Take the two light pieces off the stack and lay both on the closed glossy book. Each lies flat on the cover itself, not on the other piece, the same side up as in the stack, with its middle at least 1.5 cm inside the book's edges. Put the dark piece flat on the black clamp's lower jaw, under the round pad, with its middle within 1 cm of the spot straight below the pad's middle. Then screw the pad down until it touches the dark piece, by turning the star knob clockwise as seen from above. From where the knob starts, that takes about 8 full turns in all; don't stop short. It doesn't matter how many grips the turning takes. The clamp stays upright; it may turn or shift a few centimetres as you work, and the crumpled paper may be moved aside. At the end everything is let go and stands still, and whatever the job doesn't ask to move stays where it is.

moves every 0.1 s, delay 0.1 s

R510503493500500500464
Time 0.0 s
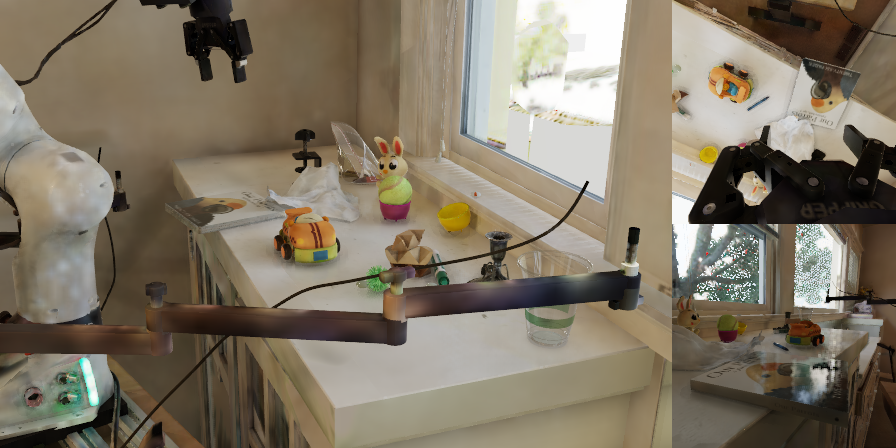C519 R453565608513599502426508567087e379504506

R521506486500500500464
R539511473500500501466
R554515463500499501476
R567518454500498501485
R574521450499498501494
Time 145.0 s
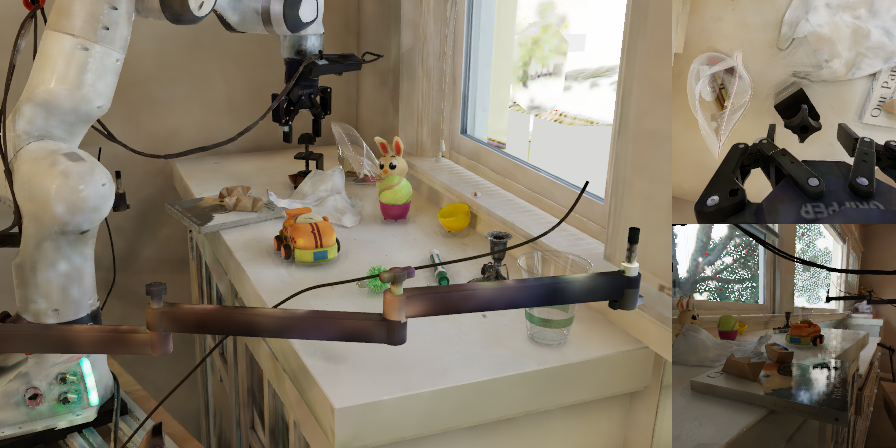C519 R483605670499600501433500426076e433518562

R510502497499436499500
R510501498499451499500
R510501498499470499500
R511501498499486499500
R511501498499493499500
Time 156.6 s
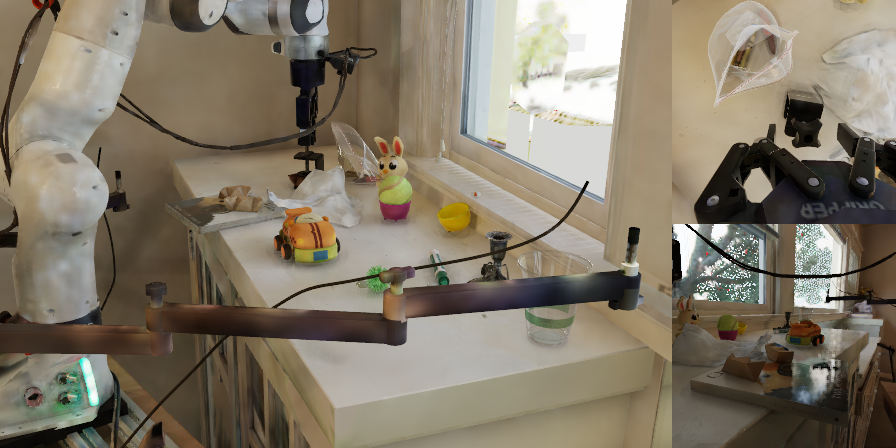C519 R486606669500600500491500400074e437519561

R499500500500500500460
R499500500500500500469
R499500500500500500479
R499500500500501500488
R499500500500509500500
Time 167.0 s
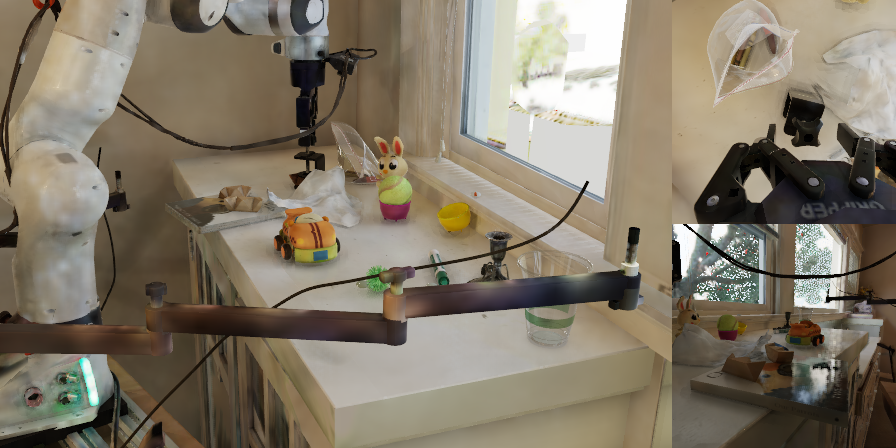C519 R486606670500600500491500400075e437519562

hold
hold
R499500500500500500460
R499500500500500500460
R499500500500500500460
R499500500500500500470
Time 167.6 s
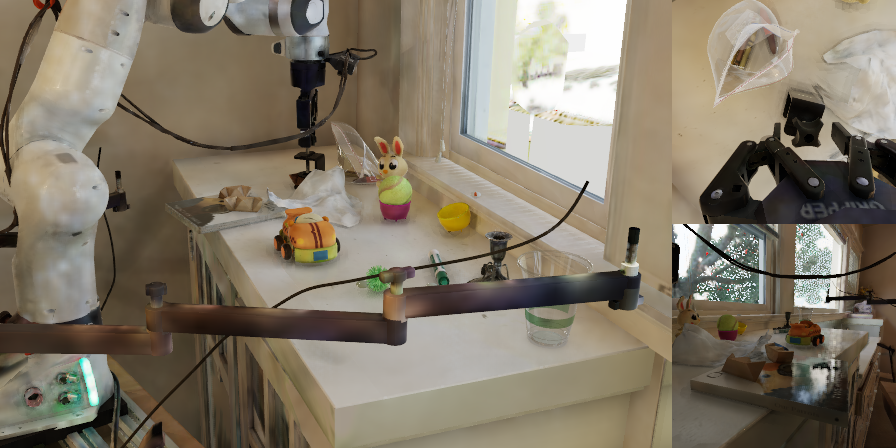C519 R486606670500600500491500400060e437519562

R499500500500501500479
R499500500500501500488
R499500500500509500500
R499500500500517500500
R500500500500539500500
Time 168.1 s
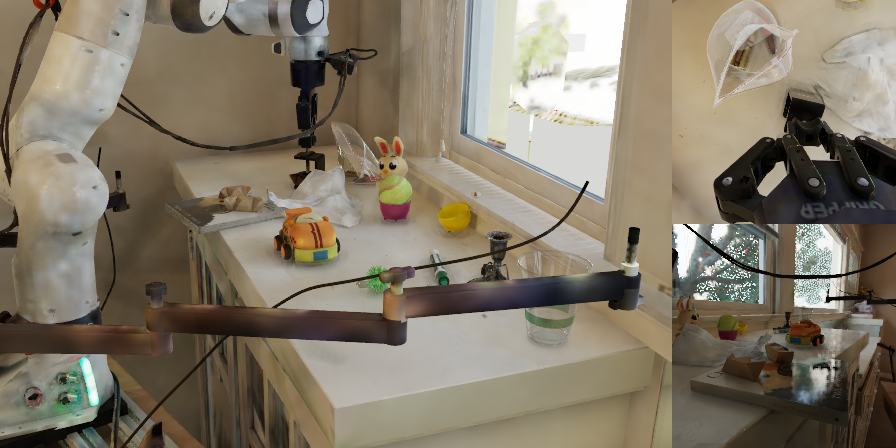C519 R485606670500600500488500401034e437519562

R500500499500558500500
R500499500500571500500
R499498499501578500500
R499497499501580500500
R498497498501580500500
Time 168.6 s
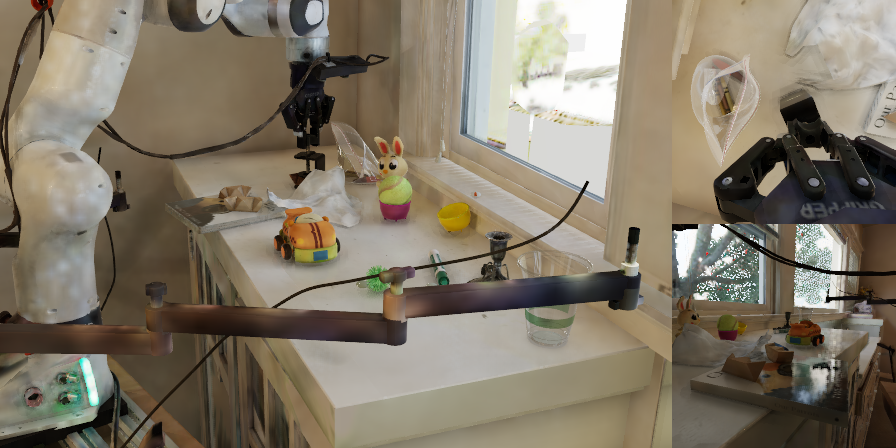C519 R486607670500600499431499428034e436520563

R498496498501560500500
R499496498501560500500
R499496498501566500500
R499496498502575500500
R499496498501579500500
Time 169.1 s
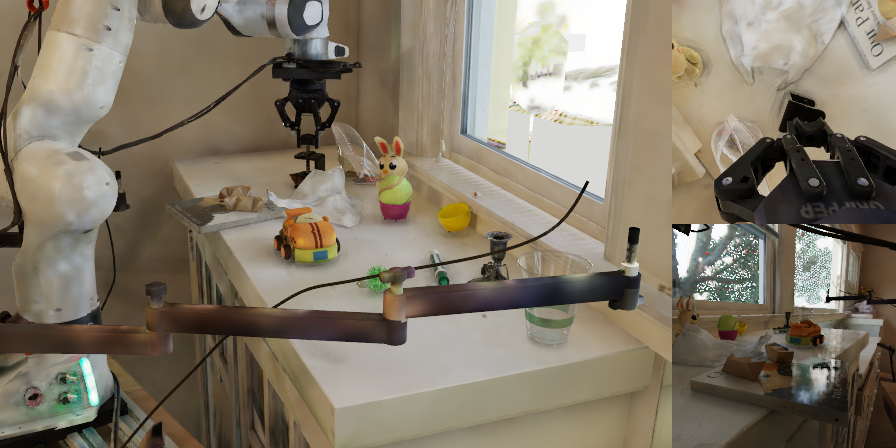C519 R485607670500600499401500514034e433519565

R499495498501579500500
R499495498501559500500
R498495497501560500500
R498495497502566500500
R498495497502575500500
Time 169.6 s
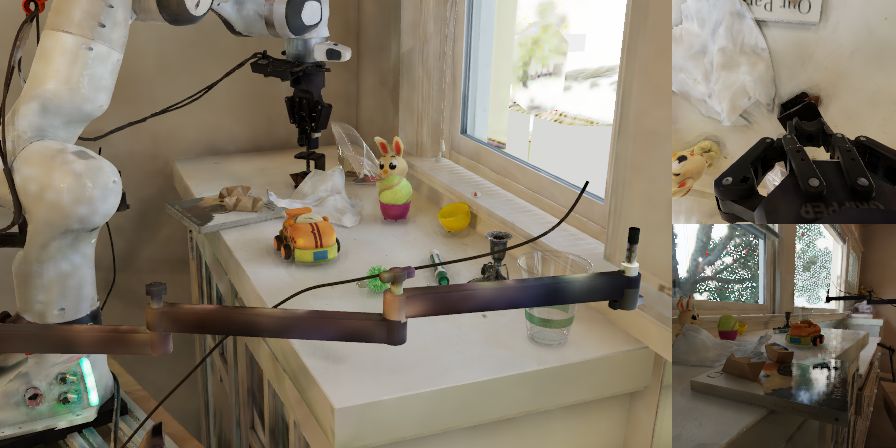C519 R485607670500600498446501584034e431519566

R498495497502577500500
R498496497502558500500
R499496497502559500500
R499497497502566500500
R498497497502575500500
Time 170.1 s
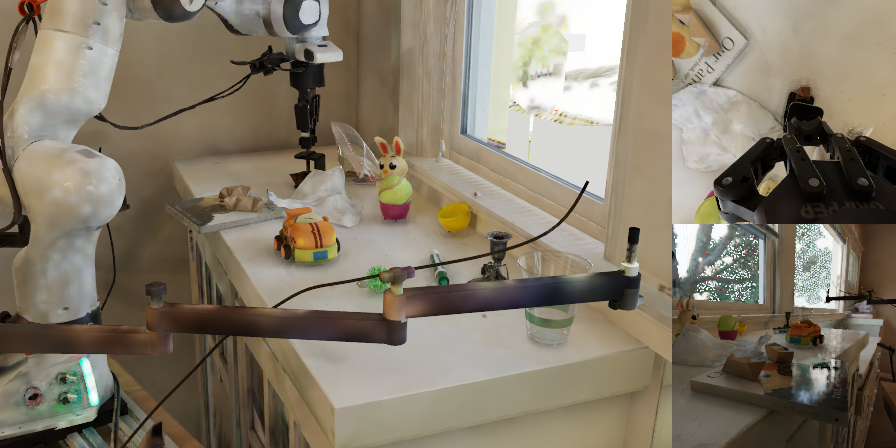C519 R485607670500600498525501597034e429519567

R498497497502577500500
R498497497502558500500
R498497497502560500500
R498498497502566500500
R498498498502576500500
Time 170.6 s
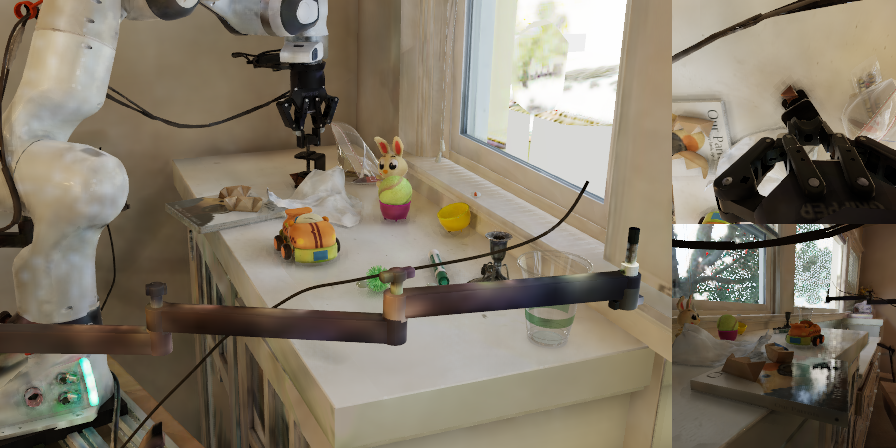C519 R486607670501600498588500547034e426519568

R498498498502556500500
R498499498502535501500
R498499498502518501500
R498500498502510502500
R498500498502507502500
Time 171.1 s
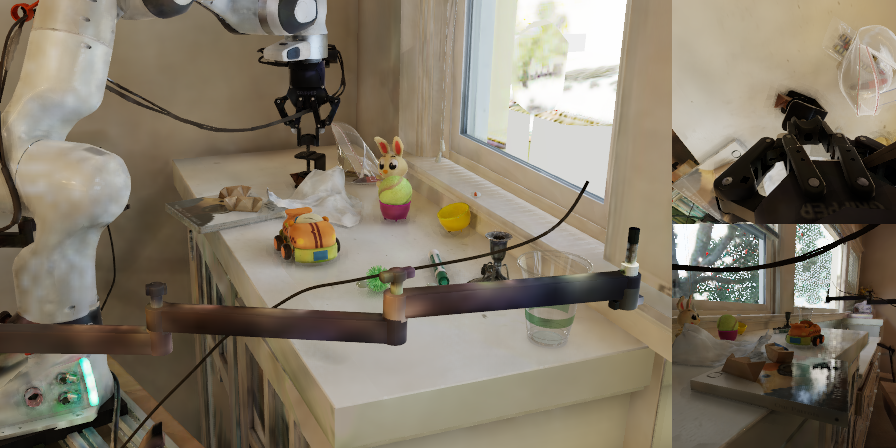C519 R486606670501600498600499496034e425519569

R498500498502505501500
R498500498502503501500
R498500498
R498500498
R498500498
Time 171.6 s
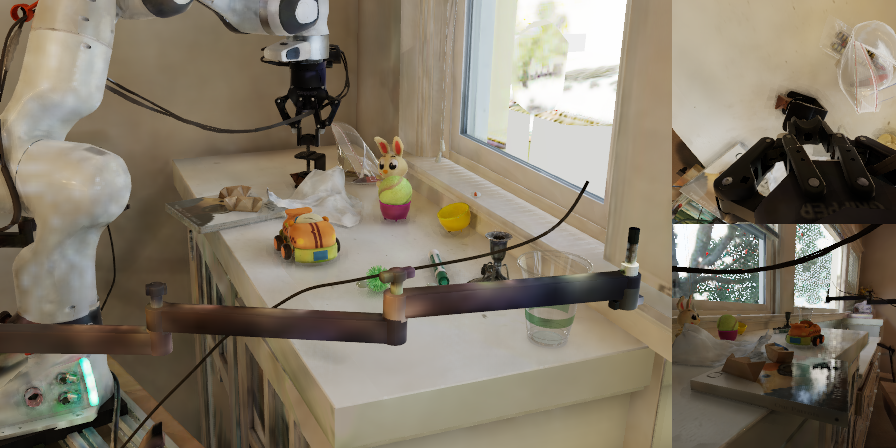C519 R486606670500600499600500491034e425519569

R498500498
R498500499
hold
hold
hold
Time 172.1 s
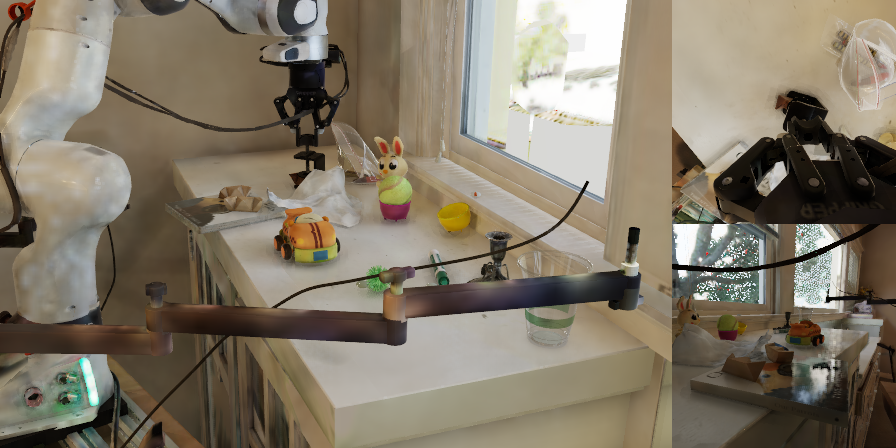C519 R485606670500600500600500491034e424518568

hold
hold
R501500501500500500540
R501500501500500500540
R501500501500500500540
R501500501500500500531
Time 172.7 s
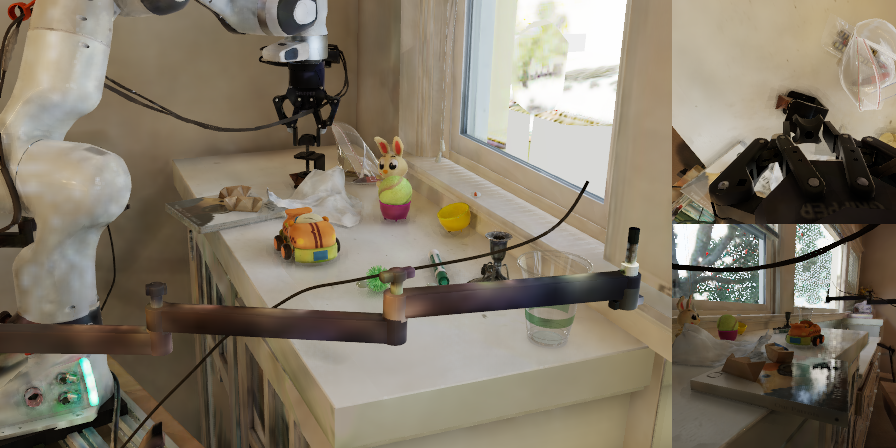C519 R485606670500600500600500491049e424518568

R501500501500500500522
R501500501500500500514
R501500501500500500505
hold
hold
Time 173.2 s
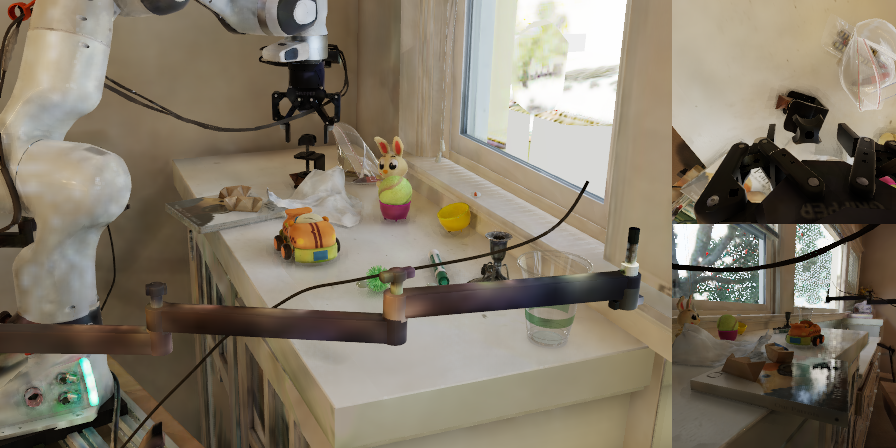C519 R485606670500600500600500491075e424518568

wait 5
R501486501
R501473501
R500458500500491500500
R499448496499481500500
R499449494498477501500
R499454493498477501500
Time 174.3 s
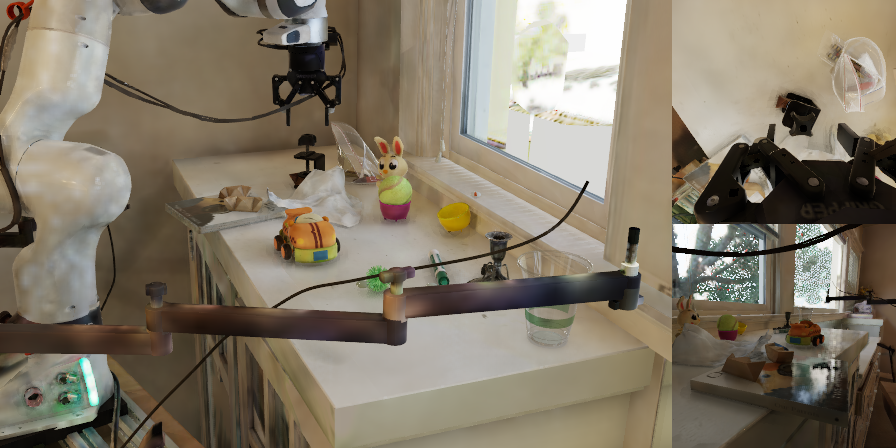C519 R485596672501600502600499500075e424517567

R500471493497483500500
R500486493497489500500
R500496493497494500500
R501500493497496500500
R501500492497496500500
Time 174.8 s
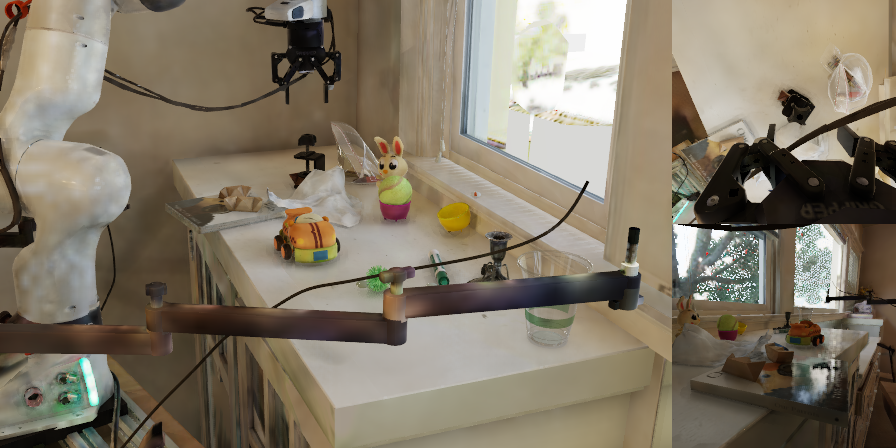C519 R485586672500600503599499514075e424516566

R501500492497497500500
R501500494497497500500
R501499496
R501498499
hold
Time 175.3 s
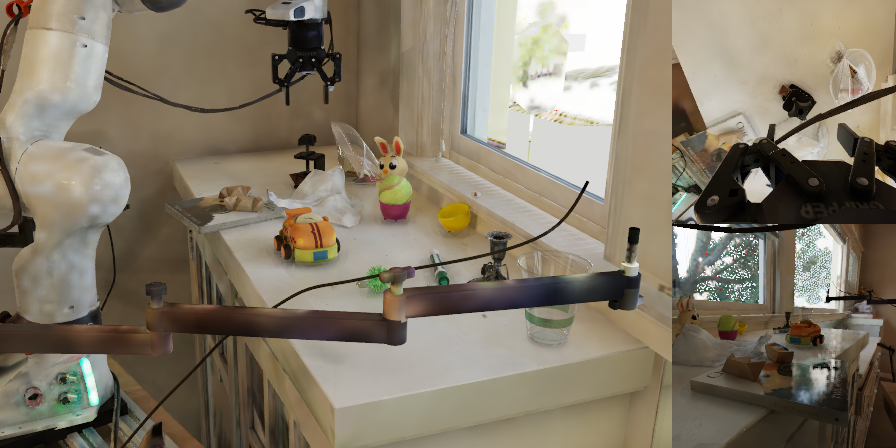C519 R485586670500600500598500518075e424516566

hold
hold
R501502501
R501502501
R501502501
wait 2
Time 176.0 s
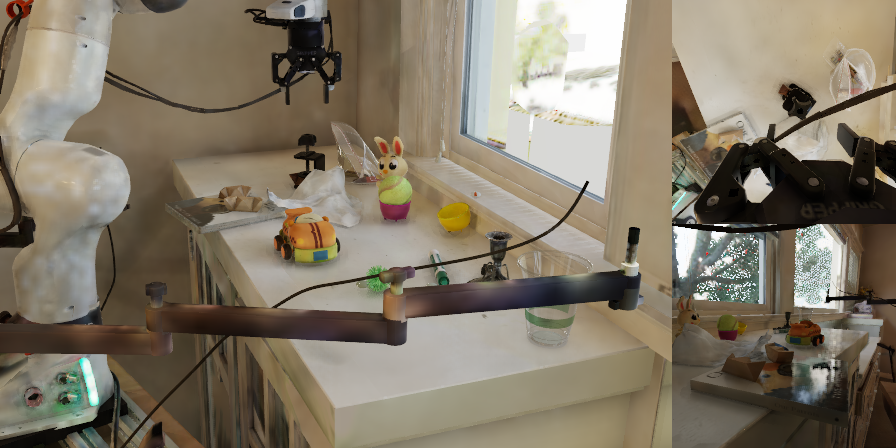C519 R485586670500600499598500518075e424516566

hold
hold
hold
hold
hold
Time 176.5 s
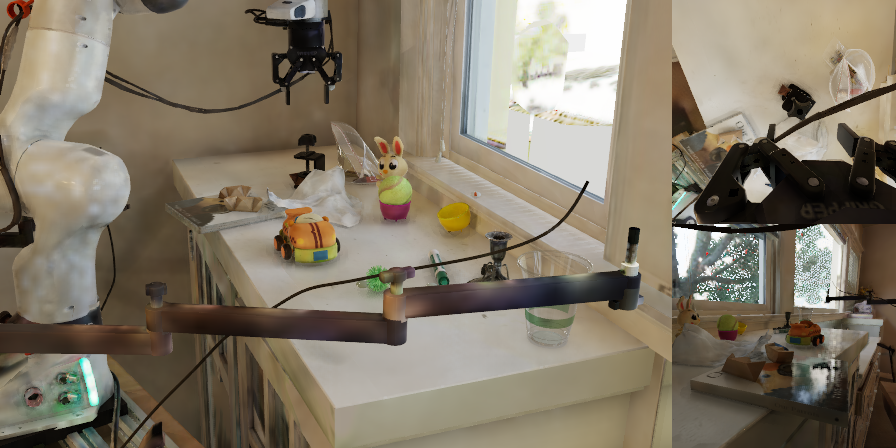C519 R485586670500600500598500518075e425517566

hold
hold
hold
hold
hold
